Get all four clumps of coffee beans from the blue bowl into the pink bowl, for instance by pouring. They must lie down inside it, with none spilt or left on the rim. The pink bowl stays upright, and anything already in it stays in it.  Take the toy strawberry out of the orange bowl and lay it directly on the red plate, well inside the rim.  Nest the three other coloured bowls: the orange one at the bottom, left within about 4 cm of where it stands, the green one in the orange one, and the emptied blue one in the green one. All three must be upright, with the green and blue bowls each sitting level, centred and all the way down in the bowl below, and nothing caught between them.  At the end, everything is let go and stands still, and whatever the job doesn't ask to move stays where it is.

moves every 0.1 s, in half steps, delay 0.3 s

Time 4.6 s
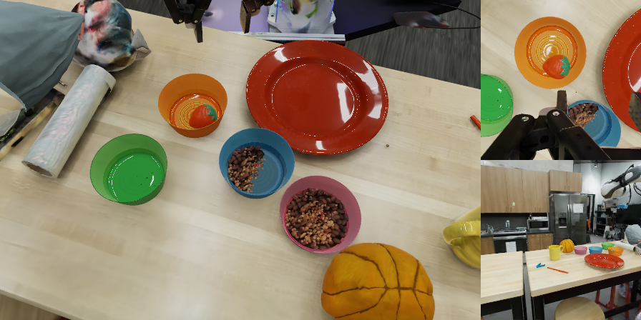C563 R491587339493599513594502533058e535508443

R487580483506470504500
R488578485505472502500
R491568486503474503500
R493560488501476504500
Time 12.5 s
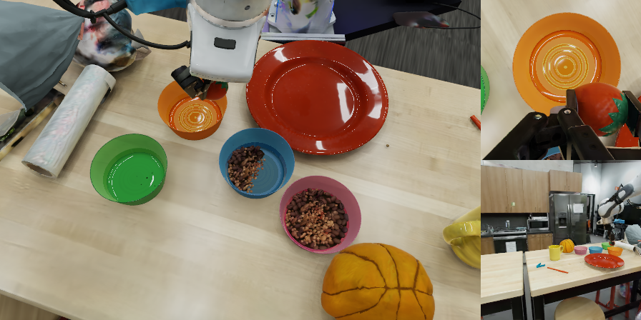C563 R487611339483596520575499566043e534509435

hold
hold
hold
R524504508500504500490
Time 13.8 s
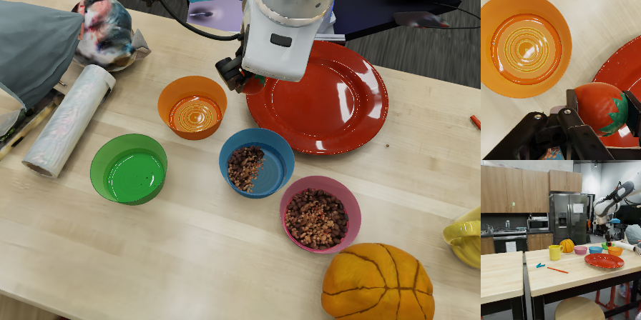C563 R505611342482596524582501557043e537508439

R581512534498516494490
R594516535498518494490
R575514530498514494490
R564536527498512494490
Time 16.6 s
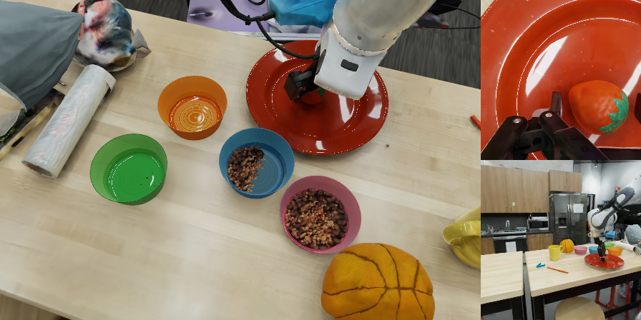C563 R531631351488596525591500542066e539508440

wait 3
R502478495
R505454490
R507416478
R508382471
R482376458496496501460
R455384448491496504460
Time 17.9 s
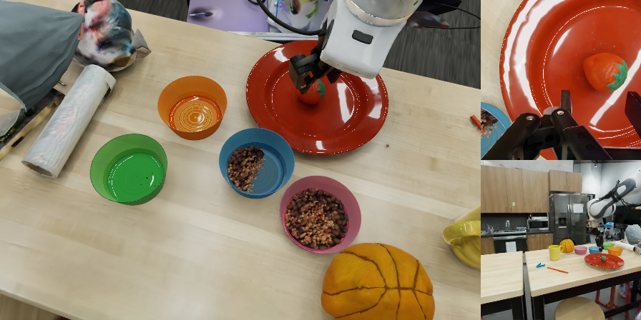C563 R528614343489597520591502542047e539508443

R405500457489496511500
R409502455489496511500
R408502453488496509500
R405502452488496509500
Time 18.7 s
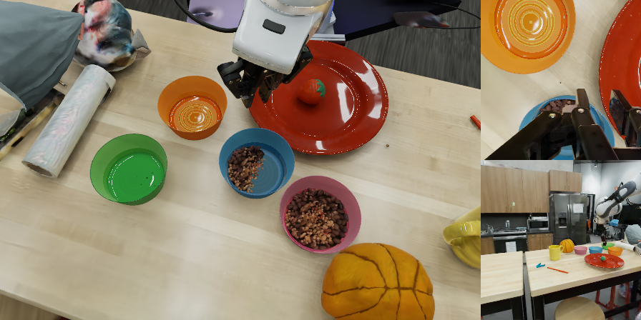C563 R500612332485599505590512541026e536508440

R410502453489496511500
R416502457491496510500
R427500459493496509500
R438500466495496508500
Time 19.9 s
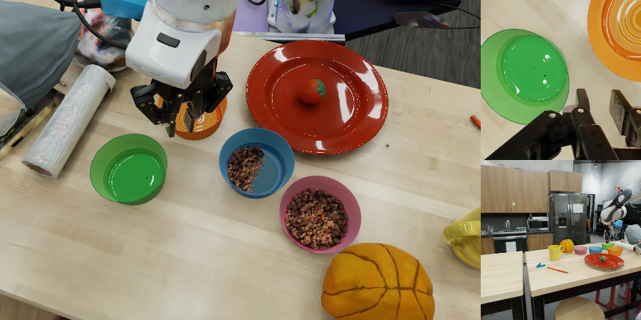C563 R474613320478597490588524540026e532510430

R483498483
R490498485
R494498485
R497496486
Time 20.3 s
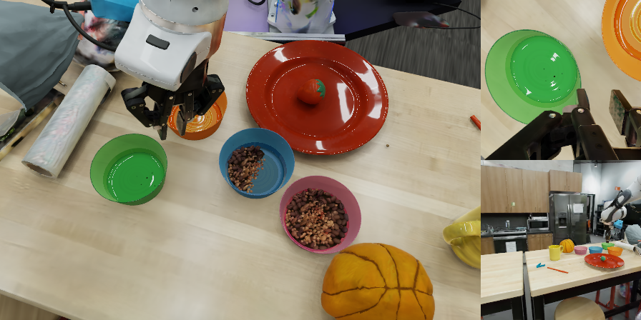C563 R471614319477597489588525540026e532510429

R498496488
R498498490
R500500494
hold
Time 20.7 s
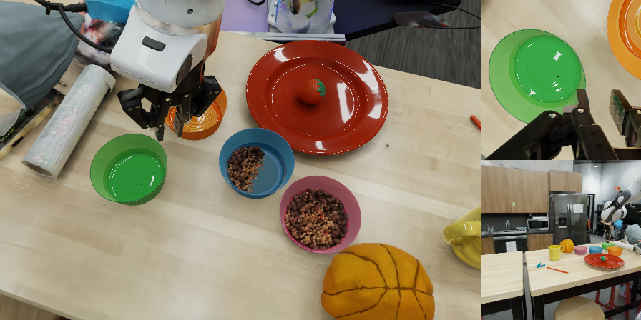C563 R471613318477597489588525541026e532510428

hold
hold
hold
R503498501
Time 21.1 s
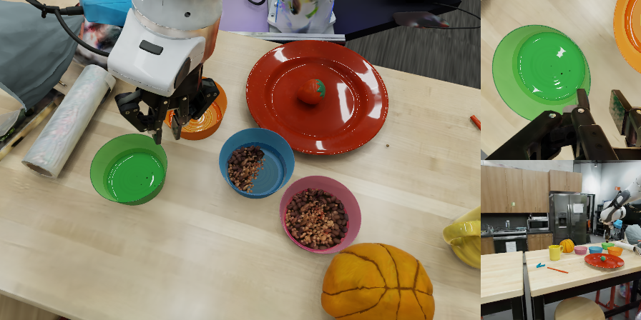C563 R470613317477597489587525541026e531510427

R503498501
R503498501
R503498503
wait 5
R496514500
R490530497
R485544495
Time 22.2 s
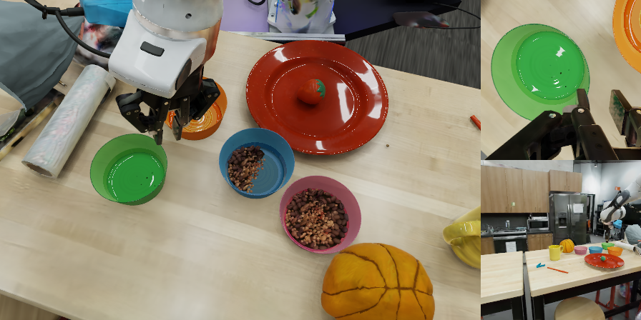C563 R470613317477597489587525542026e531511426

R482556492
R481558490
R482556487
R486546490
R488534492
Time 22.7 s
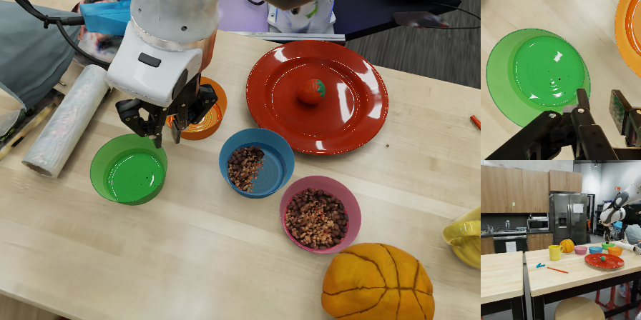C563 R469619317478597491588524541026e531511424

R492522495
R492514495494500502500
R492510496494500502500
R492510496
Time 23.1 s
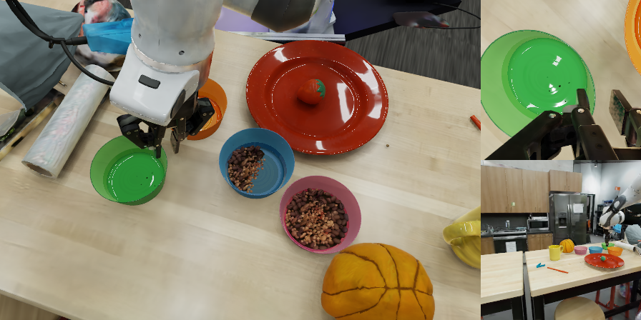C563 R468623317478597491588524542026e530512420

R495510498494500502474
R495510498496500501474
R496510501496500501477
R496508501498500501487
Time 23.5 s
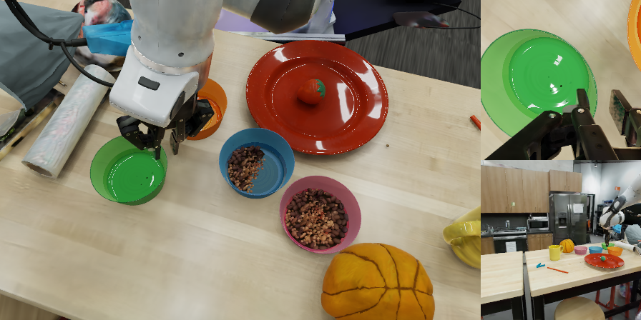C563 R468623316477597490588525541023e530513420

R497506503
R500504504
R501504504
R501504504
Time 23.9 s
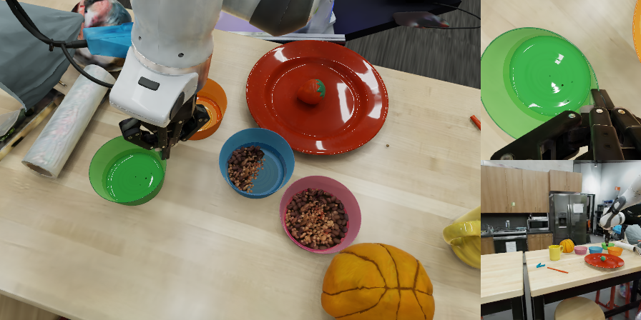C563 R467624316477597489588526541002e530513420

R501504504
R501504504
R501504504
R501482504
R501460504
R506426511
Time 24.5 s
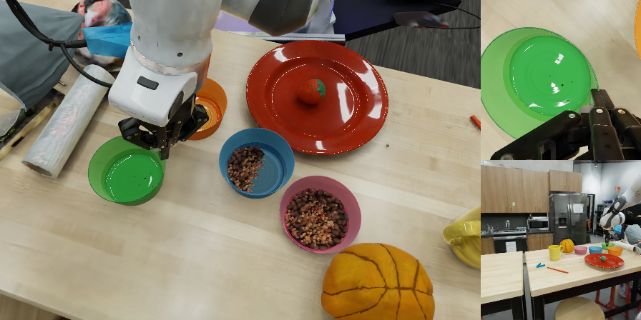C563 R467624316477597488588526541002e530512420

R512390515
R517380522
R521382528
R517414523
R512444515
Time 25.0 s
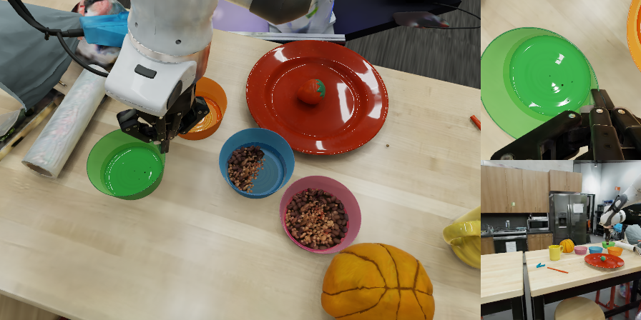C563 R468617317478597489588525541002e531511424

R508468510
R505482507
R502484506
R501482504
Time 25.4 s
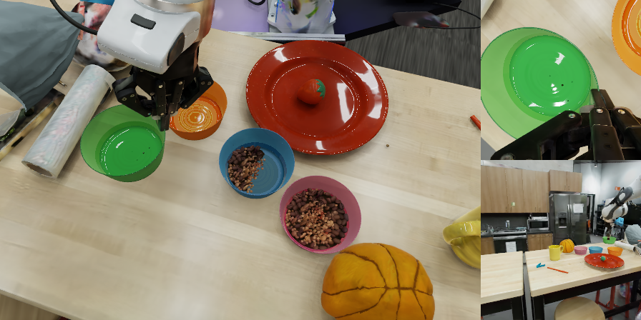C563 R470608319478597488588525541002e532510431

R503480503
R503482501
R501486497
R500492496
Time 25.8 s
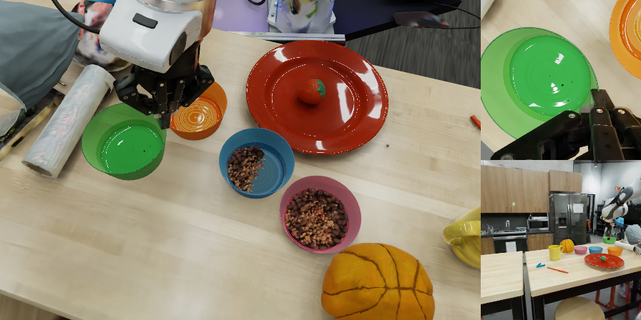C563 R470608320477597489587525542002e532509432

R500498496
R500502494
R500504496
R499504496
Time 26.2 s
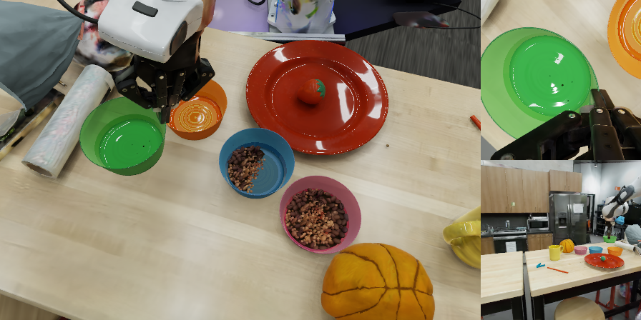C563 R470606321477597489587526541002e532509433

R497504497
R495504498
R495504498
R495502498
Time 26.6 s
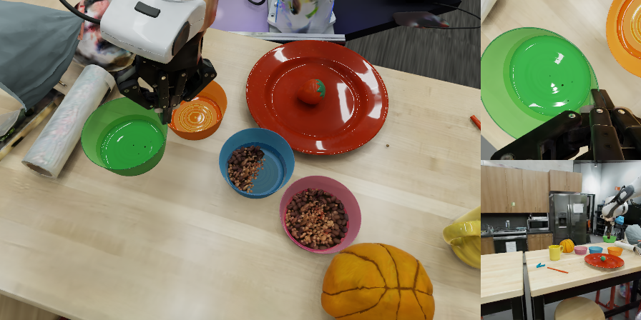C563 R471606320477597489587526541002e532509433

R497502497
hold
hold
hold
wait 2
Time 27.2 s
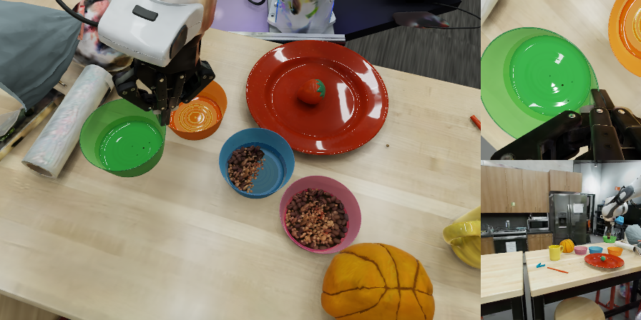C563 R470606320477597489588526541002e532509432

R513500519
R527498537
R546498560
R562498581
R566496586
R573494592
R575494598
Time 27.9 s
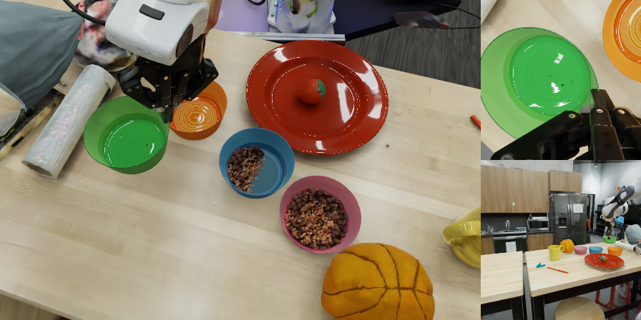C563 R473606324476597490587526541002e533509436

R574494596
R574506594
R570518591
R553518572
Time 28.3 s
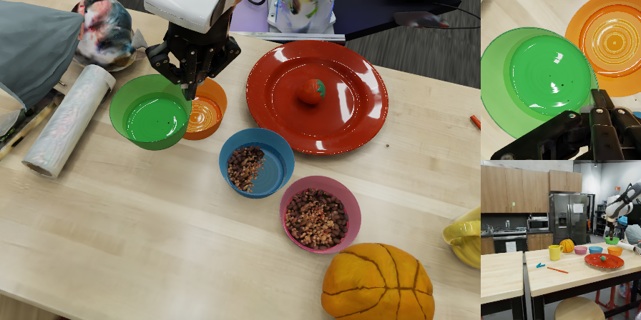C563 R481606334477597491588525541002e535508448

R537534554
R525544538
R516544526
R511546517
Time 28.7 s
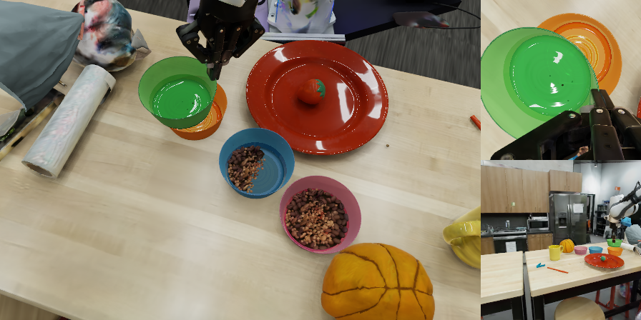C563 R488608343478597491588524541002e537509457

R506540511
R503538507
R498536507
R498530505
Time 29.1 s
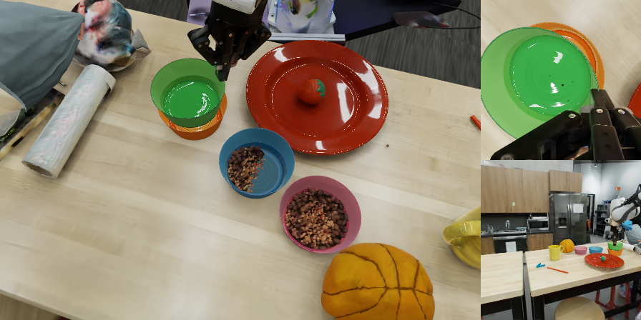C563 R491614346478597491588524542002e538509459

R496528506
R498526505
R496524506
R498524505
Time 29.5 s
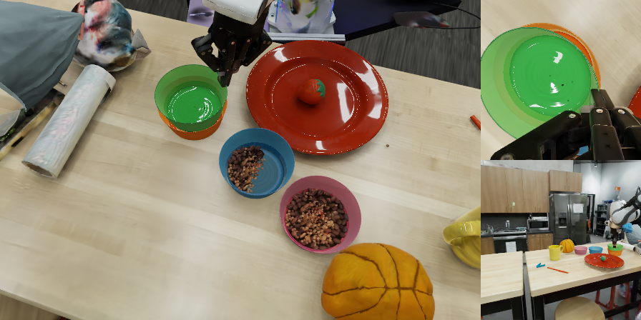C563 R491617346478597491588524542002e537509458

R496524506
R496518506
R496514506
R498510505
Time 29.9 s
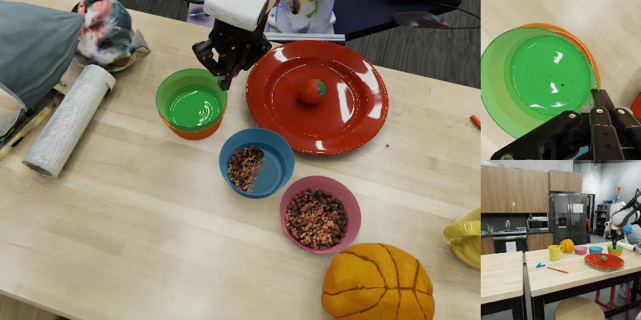C563 R491619346478597491588524542002e537509456

R498510505
R498508505496500500524
R498508507496500500524
R500504506497500499522
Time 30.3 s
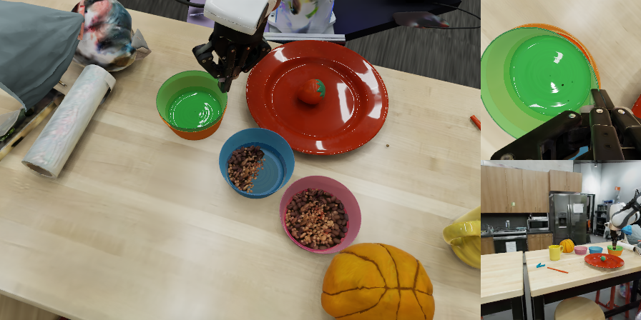C563 R491620346477597490588525542002e537509456

R501502504500500500512
R503498503
R504496500
R503496501
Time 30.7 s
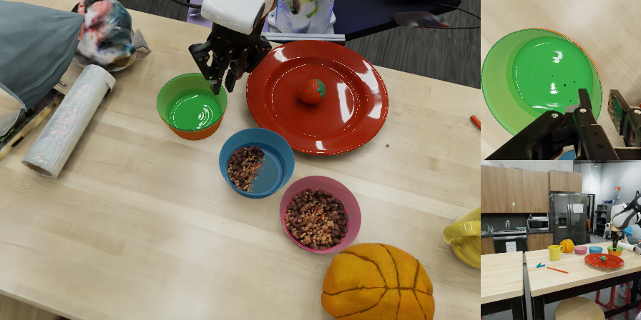C563 R490622346478597489588525541026e538509456

R503496501
hold
hold
hold
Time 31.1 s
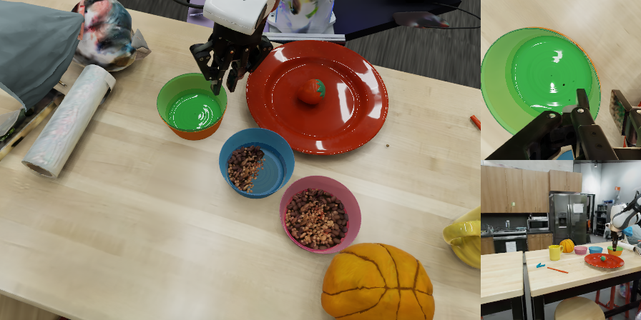C563 R490622346477597489588525541026e538509456

hold
hold
hold
hold
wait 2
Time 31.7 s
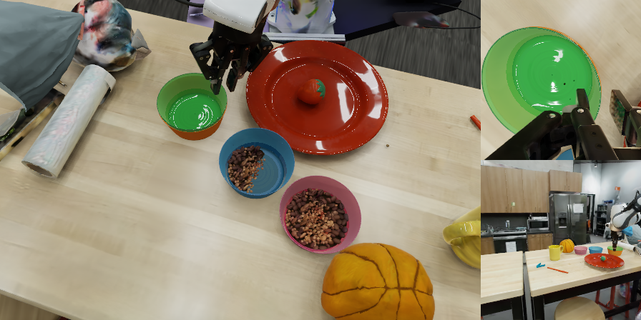C563 R490621346477597489588525541026e538509456

hold
hold
R505474502
R513448506
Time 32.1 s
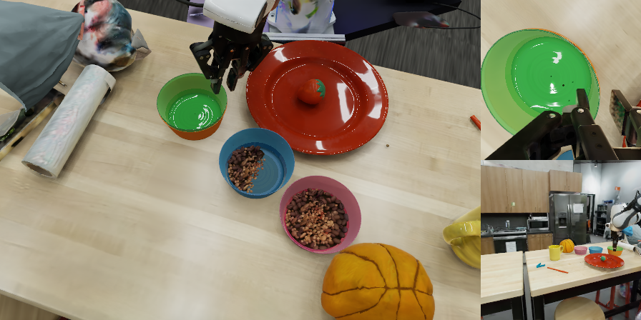C563 R491621347477597489588525541026e538509457

R520424501497486499500
R523408493497474497500
R524432485496460495500
R521462477496452495500
R517490470498446494500
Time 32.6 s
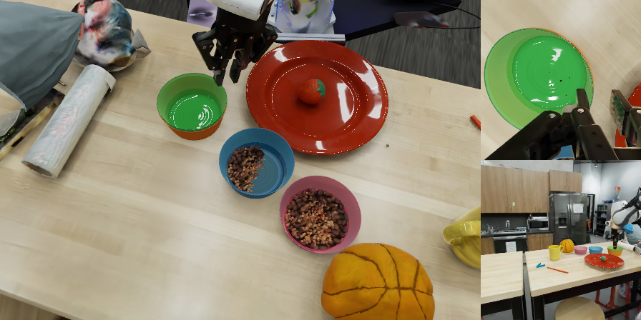C563 R493614348478597488586525544026e539510462

R513506467498442494500
R511510462497442493500
R510510458495442493500
R509510456493442494500
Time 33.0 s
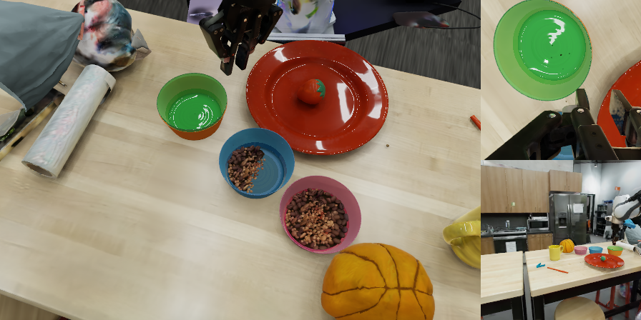C563 R496609346484597483573523564026e537511467

R506510453493442494500
R505510451494442496500
R503510450494442496500
R502512448494442496500
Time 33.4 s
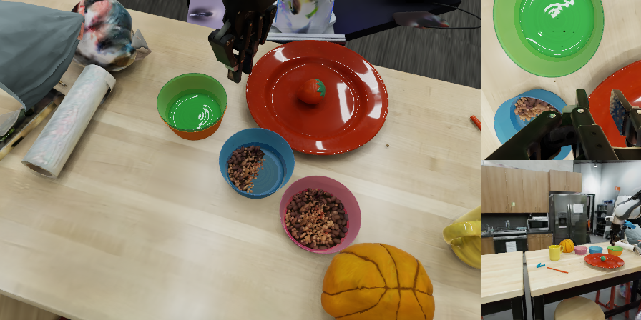C563 R499610343494597478553522582026e532511467

R502512448494442496500
R500512449495442498500
R499512451496446500500
R495510457498460501500
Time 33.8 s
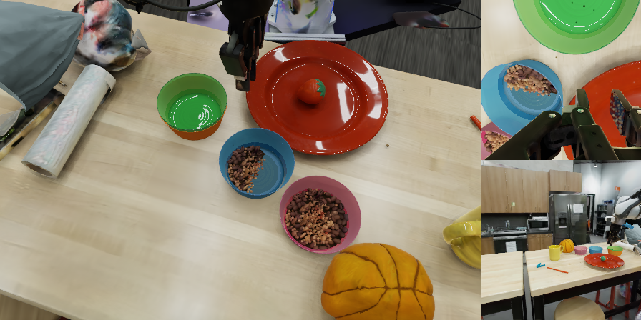C563 R501611340503597475531522592026e528511465

R494508462498464501500
R493508464500464500500
R494508468500464500500
R493508469500464500500
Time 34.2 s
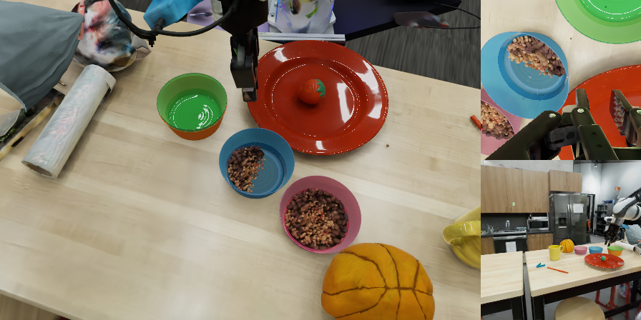C563 R503612335512596474506525597026e523511461

R493508469500466500500
R490508474501476502500
R487506477501486502500
R487504481503494503500
